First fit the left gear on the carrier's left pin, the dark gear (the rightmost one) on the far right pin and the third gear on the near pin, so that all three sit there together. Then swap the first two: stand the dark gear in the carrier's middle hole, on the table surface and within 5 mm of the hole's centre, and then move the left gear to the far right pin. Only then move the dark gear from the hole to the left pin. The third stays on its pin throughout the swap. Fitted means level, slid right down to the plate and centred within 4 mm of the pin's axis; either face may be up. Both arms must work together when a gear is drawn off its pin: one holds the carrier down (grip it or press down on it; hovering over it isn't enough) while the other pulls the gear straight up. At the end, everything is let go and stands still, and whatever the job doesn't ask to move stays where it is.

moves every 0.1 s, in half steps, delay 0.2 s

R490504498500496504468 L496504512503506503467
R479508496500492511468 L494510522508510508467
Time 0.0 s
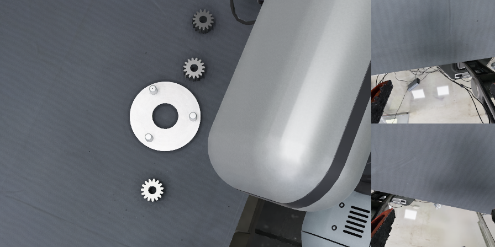C580 R543714347516598492518505598085 L498710218520598498552492585086

R474510494499490513481 L494512528510512509480
R476510490498490512500 L501512528508512508500
R478510490496490512500 L499512529508512508500
R478510490496490512500 L499512529509514507500
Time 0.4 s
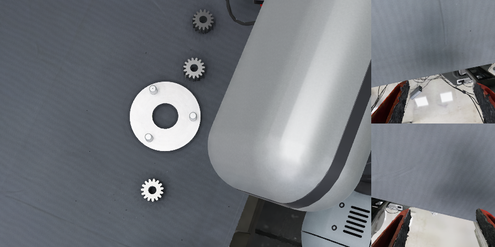C580 R538715347508600494512505599060 L495712223513599503558490581060

R478510490498490512500 L497512529509514507500
R478510490498490512500 L497512529508514508500
R483508490498492510500 L501510523507510506500
R484508492498492510500 L501510523507510506500
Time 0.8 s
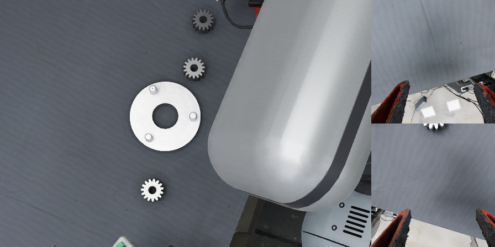C580 R534716347501600494505505600060 L494714228508599507565489575060

R479510491498490512500 L497510525508512508500
R478510490496490512500 L497512529509514507500
R478510488496490512500 L500512530509512507500
R484510492498494510500 L500510522506508504500
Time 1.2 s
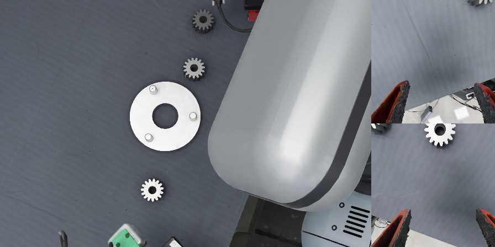C580 R530718346492599494497506600060 L493715233502599513573489568060

R485510491499492507500 L501510523507510506500
R480510489498490510500 L496512528508510508500
R476510488496490512500 L499514529508512508500
R476512490498490512500 L495514530508512508500
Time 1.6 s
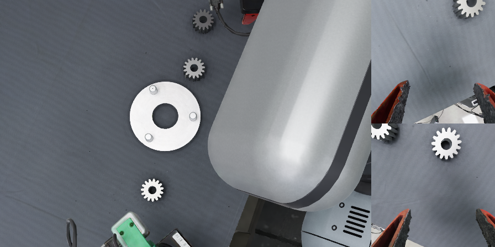C580 R527719345487599493491506599060 L492717237499598518577489563060

R484510494499494509500 L498512522507508506500
R483510490498494510500 L498512522507508506500
R481510491498490512500 L497512525507512506500
R479512491498490512500 L497514529508512508500
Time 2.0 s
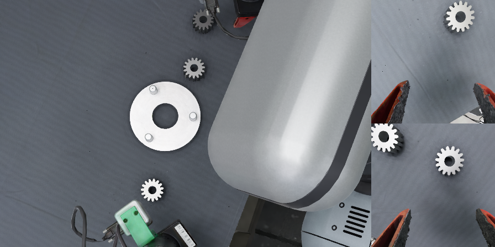C580 R522720344478597491484505599060 L490719242494597524583491555060

R479512491496490512500 L496514532509510507500
R484510492497494508500 L501512523506508504500
R485510495499494507500 L498510522507508506500
R482510494499492509500 L499510524507510506500
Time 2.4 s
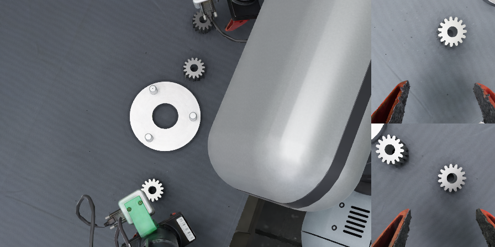C580 R518721343472595489477504597060 L489720247491595530588493548060

R482510494498494510500 L499512524506508504500
R485508491497494508500 L498512522506506504500
R487508495499494507500 L500510520506506504500
R487508495499494507500 L501510517506506504500
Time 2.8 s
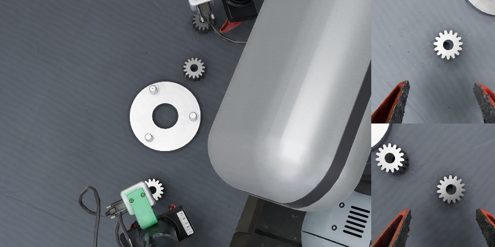C580 R515722342466593487472503596060 L488722251489593535591495542060

R489508494498496505500 L502508514503506503500
R491508495500496504500 L501508513503504501500
R491506495500496504500 L500508515505504502500
R491506493497496503500 L501508513503504503500
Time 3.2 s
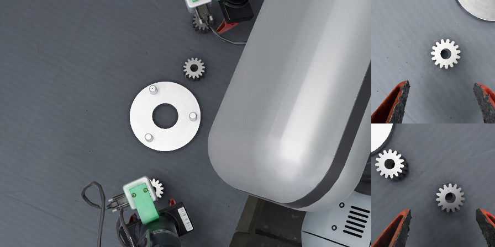C580 R513723342464592487469501595060 L488722253488592537592497538060

R491506493498496505500 L502508510503504501500
R491506495498496505500 L501508513
R493506494 L502508510503502501500
R494504496499498503500 L502506510
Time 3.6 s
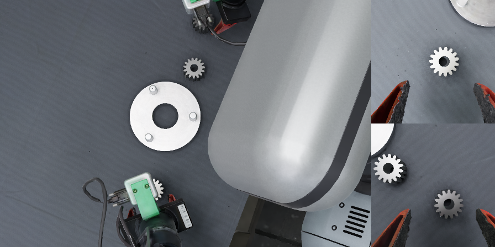C580 R511724342461591485466501594060 L487723255487591540594498535060

R494504496 L503506507503502501500
R493504494499496503500 L501506508
R493504494 L503508507503502501500
R493504494499498503500 L501506508
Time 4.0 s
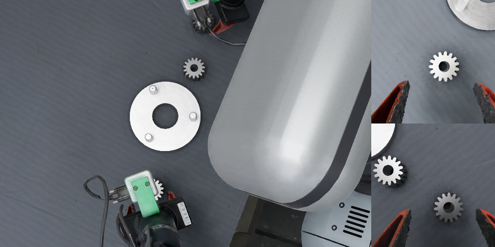C580 R510724342460590485465500594060 L487724257486590542594499534060

R493504494498498505500 L502506506
R495504493 L501506508500502500500
R498504496 L501506508
R497504497499498503500 L501504508503502501500
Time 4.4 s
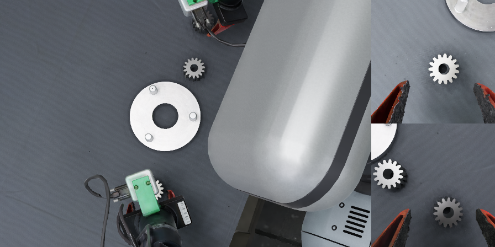C580 R509724341458589484464500593060 L486724258486589543595499532060

R495504498 L501504508
R495504498 L502506506502502499500
R495504498499498503500 L502506506
R494504496 L502506506501502502500
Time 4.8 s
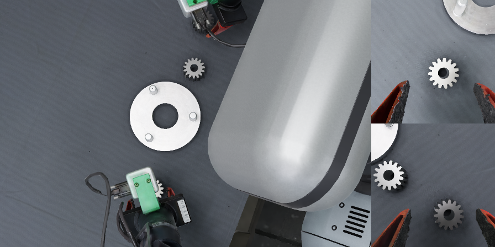C580 R509725341458589484464500593060 L486724259486588544595500530060

R497504497 L502506504
R499504498 L503506503
R498502496 L503504503
R498502496 L503504501
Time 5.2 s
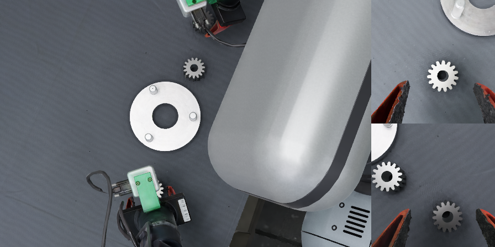C580 R508725341457589483463499593060 L486724259486588545596501529060

L503504503
L501504502
hold
hold
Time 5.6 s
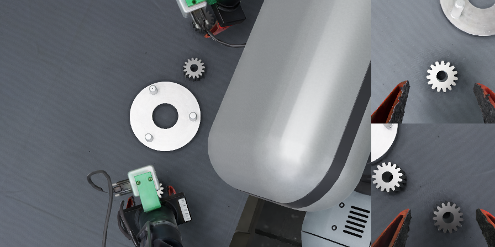C580 R508725341457589483463500593060 L487725260486588545596500529060

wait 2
R504506509 L500508506
R508514518 L499514513
R510514520 L498512512
R511516521 L499512509
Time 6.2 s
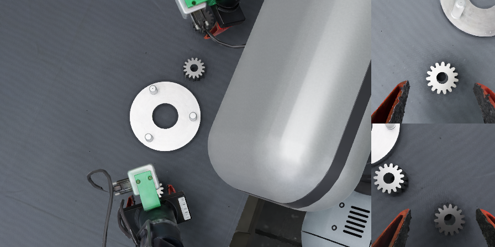C580 R508726340456588481461500592060 L486726260486588545595500530060

R510518518 L499516509
R509526516 L501522508
R509530511 L502526506
R509522507 L503520501
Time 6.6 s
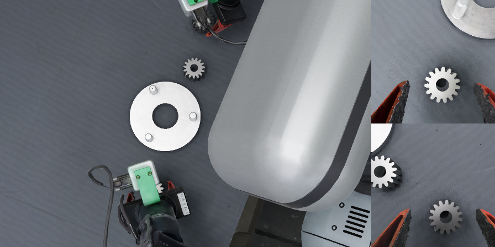C580 R509730343456588482462500592060 L486730262485588545595501530060

R508522503 L501518502
R503524503 L499522503
R502528504 L500526500
R501526497 L498524501
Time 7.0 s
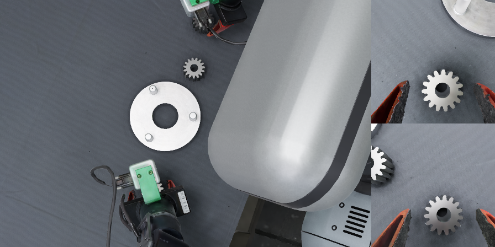C580 R510734345456588483463499593060 L486734263485588545596501530060

R501516497500498500470 L498512501500500500469
R501506497500498500470 L500504500500500500469
R502500499500500500483 L500498500502500499482
R500500500500500500489 L500498500500500500488
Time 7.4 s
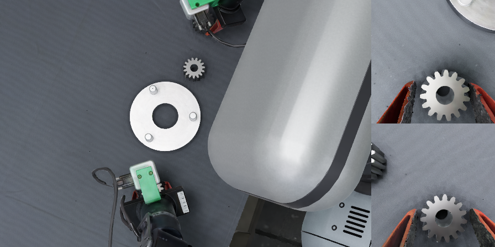C580 R510737345456588483462499593042 L486737263486588545595500530042

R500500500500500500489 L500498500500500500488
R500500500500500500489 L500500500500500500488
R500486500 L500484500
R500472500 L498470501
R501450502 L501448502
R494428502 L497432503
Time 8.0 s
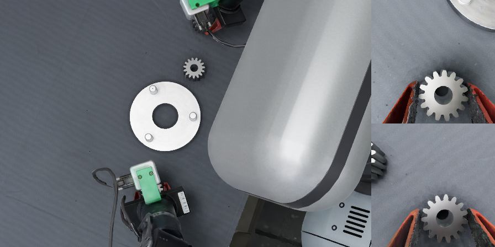C580 R511736344458589483462500593042 L486735262486589543595500530042

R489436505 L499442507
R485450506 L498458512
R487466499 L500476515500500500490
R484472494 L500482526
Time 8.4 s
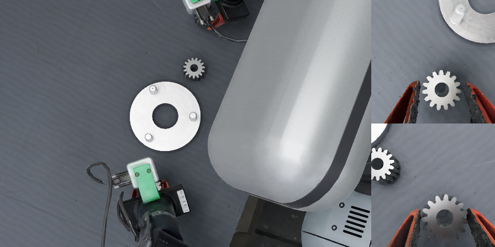C580 R510727344458589483462500592042 L486725263485588545595500531031

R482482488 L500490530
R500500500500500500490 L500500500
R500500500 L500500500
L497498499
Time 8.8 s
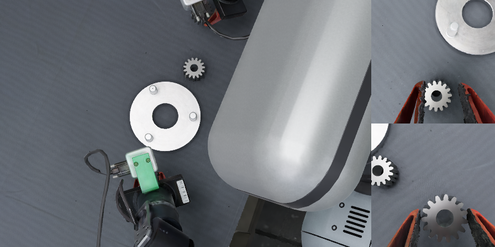C580 R509725343458589483462500593042 L486723267486588545595500530030

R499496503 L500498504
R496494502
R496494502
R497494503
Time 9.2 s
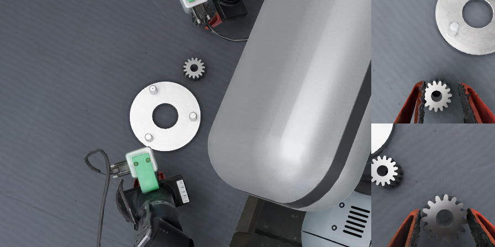C580 R509726343458589483462500593042 L486723267486588545595500530030

R497496503 L498504496500500500529
R497496503 L500508494500500500529
R496496502 L499510492500500500517
L498512490
L496510491
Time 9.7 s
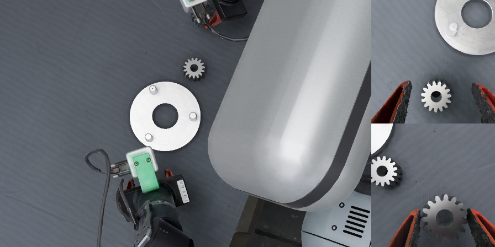C580 R509725343458589483462500593042 L486723267486588546596500529058

L496510491
L496510491
L498510490
L496510491
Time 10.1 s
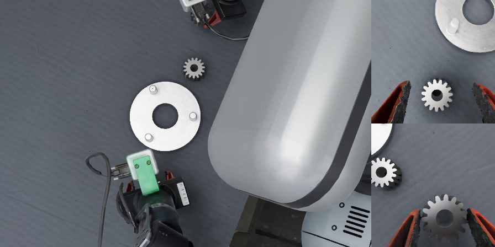C580 R509725343458589483462500593042 L486725265486588546596500529058

L497508493
L497508493
L497508493
L497508493
